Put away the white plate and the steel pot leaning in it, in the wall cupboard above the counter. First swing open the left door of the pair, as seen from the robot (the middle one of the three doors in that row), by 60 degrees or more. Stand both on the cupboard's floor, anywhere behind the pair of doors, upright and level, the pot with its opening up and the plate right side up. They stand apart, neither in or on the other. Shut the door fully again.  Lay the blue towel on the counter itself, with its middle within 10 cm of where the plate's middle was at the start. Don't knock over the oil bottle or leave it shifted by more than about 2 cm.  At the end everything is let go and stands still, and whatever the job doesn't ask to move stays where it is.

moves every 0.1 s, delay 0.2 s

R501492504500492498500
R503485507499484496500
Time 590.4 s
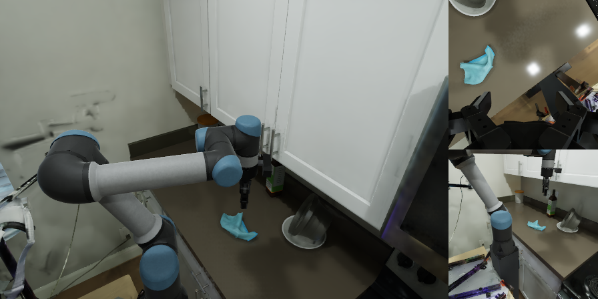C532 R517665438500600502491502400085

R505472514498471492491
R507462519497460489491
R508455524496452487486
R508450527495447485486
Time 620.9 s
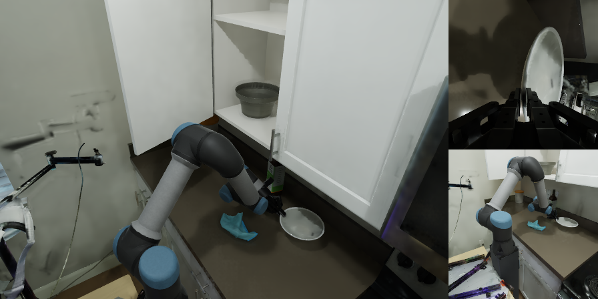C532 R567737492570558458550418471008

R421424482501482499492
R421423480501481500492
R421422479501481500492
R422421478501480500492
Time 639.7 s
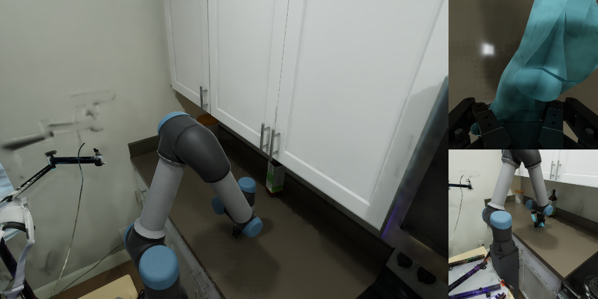C532 R523754477500600500575500566002

R501466501
R501476501
R501485501
R501492501
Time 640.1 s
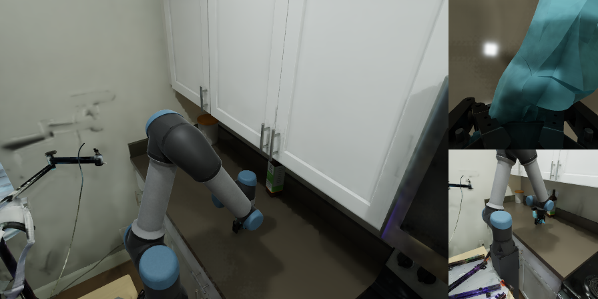C532 R523745477500600500575500566001

R501495502
R501497502
R501499501
hold
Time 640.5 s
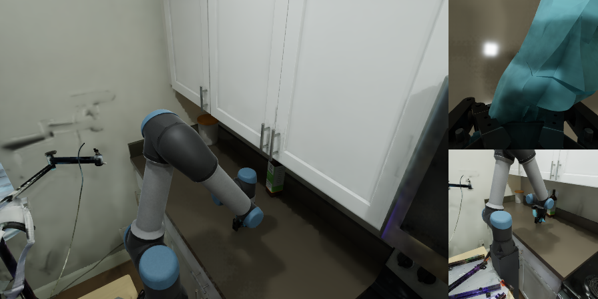C532 R523743477500600500575500566001

hold
hold
hold
hold
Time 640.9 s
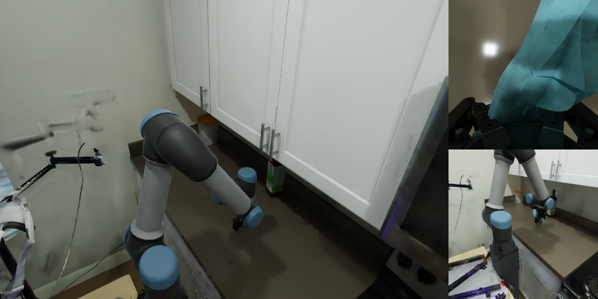C532 R523742478500600500575500566001

hold
hold
hold
hold
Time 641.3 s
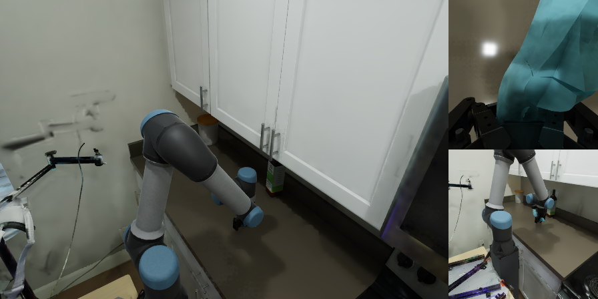C532 R523742478501600500575499566001

hold
hold
hold
hold
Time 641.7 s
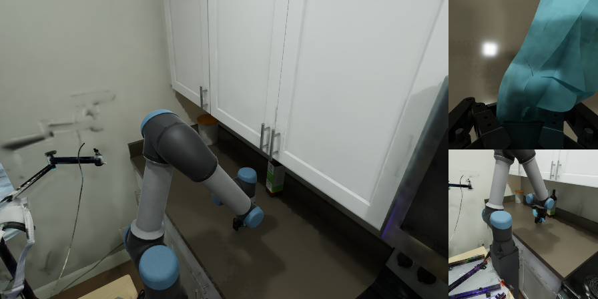C532 R523743478500600500575500566001

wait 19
R513494498
R525489496500501500499
R549486492500503500499
R570484488500504500499
R587486485500505500499
R598490483500506500499
R604494481500506500499
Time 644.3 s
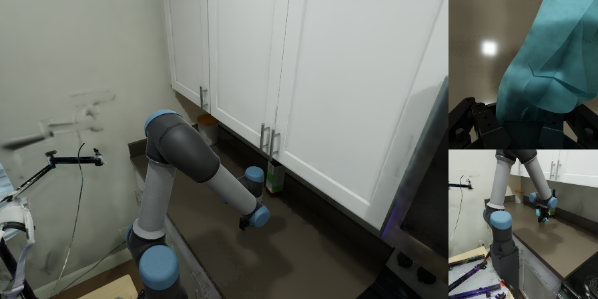C532 R532740476500600500576500564001

R607497480500507500499
R609500479500508500499
R609502479500509500499
R606506480500512500499
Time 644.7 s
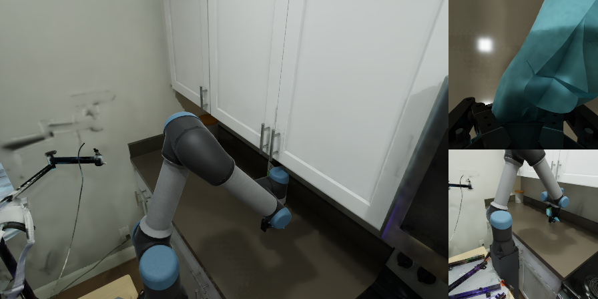C532 R556738471500600500580500561001

R603510481500515500499
R584519485500515500499
R565527489500514500499
R542536492500510500499
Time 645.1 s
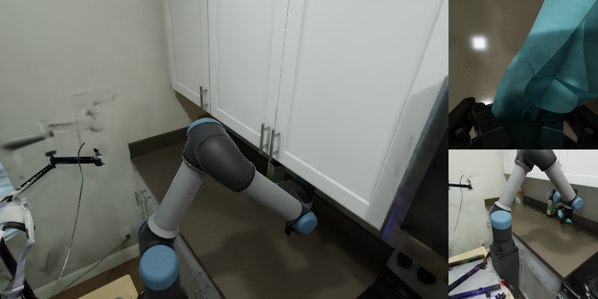C532 R582739466500600500585500553001

R525542495500507500499
R514540497500504500540
R507535498500502500540
R504526499500501500540
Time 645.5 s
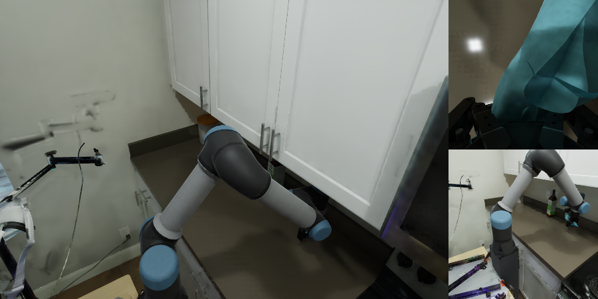C532 R594746463500600500589500545001

R503518499500501500540
R502511499500501500540
R502506499500501500540
R502504500500501500540
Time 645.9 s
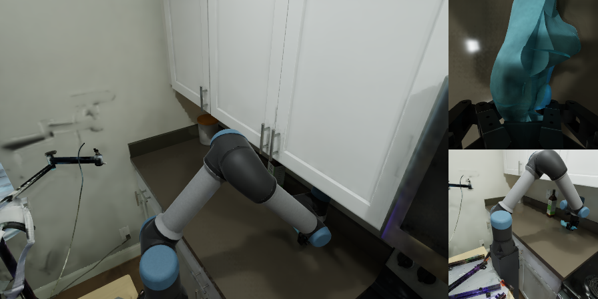C532 R595753463500600500590500544032

R502502500500500500540
R501502500500500500538
R501501500500500500526
R501500500500500500511
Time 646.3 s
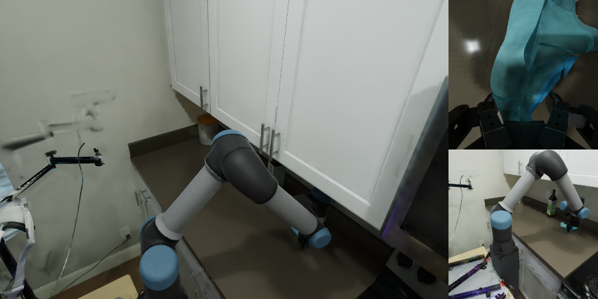C532 R595754463500600500590500544066

R500500500500500500505
hold
hold
hold
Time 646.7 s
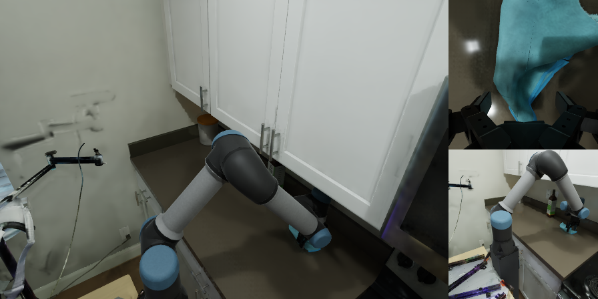C532 R595754463500600500590500544085

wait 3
R499491500
R499483499
R498472499
R497463498
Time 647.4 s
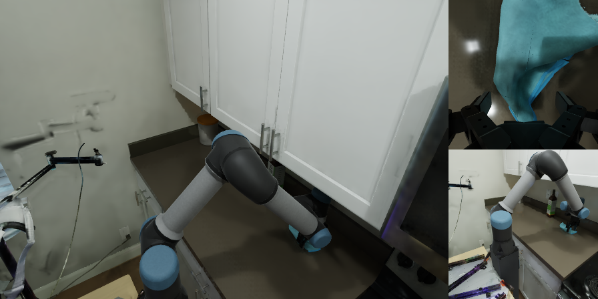C532 R595754463500600500590500544085

R492460495
R486460492
R472465484
R460471477
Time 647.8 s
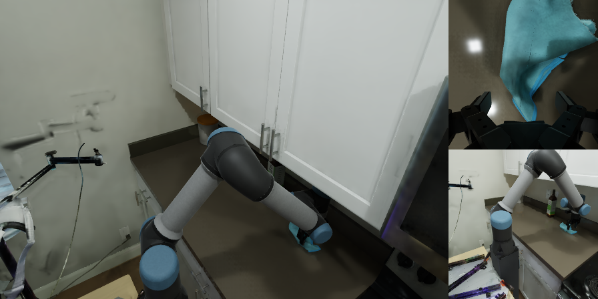C532 R594747463500600500590500544085

R457479475
R458485476
R469490482
R480494488
